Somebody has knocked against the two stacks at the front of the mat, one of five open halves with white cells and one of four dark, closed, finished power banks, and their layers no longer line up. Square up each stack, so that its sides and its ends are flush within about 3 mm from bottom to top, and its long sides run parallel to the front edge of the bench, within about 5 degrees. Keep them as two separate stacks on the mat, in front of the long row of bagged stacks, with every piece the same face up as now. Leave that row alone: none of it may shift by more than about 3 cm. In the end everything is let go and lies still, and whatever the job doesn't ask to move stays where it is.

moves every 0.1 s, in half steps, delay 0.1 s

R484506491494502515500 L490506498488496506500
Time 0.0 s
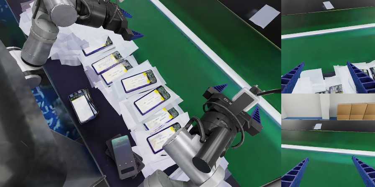C566 R577622306568527568570501429104e479618220 L497624378574557535542500409103e403619328

R465510483489504529500 L482510495478492514500
R461500483490506532500e529494493 L480508493474490516500e519486560
R462502481490506532500e545488485 L480508493474488516500e512482567
R459506481488506531500 L476512493476488517500
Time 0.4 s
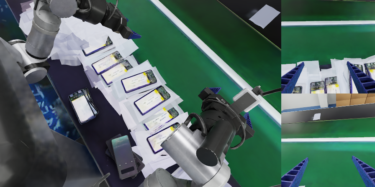C566 R570625302563545563566510426104e482617221 L493626376566569529549489413103e406618334

R457506482490508532500 L479510485474488516500
R458504480490510532500e546484498 L476510486474486516500e512480545
R459504479490510532500e554480489 L478510482477484516500e470460589
R459508479489508529500 L473514483480484518500
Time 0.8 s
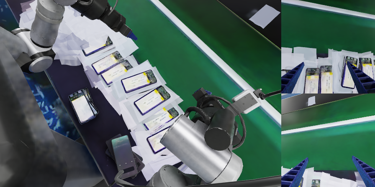C566 R561627297553565554557520420104e490615221 L488628373555581520560479422103e409614344

R458508480491510530500 L472516481480486518500
R457508477490514532500e538482505 L472514478479484517500e476450566
R457508477491516530500e541478497 L470514479479482517500e479452558
R457512475489514529500 L472514478481482516500
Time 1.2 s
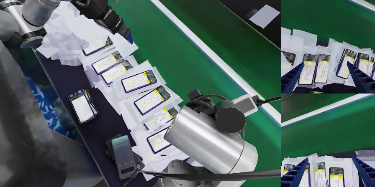C566 R551630292540580545543527414104e499611222 L482631368542590512572475435103e402604360

R453512477491516530500 L471514475481480516500
R456512472488518528500e573440441 L470514469480480515500e489468529
R456514469488516528500e560444452 L469514471481478516500
R456514472489518526500 L470516469482478515500
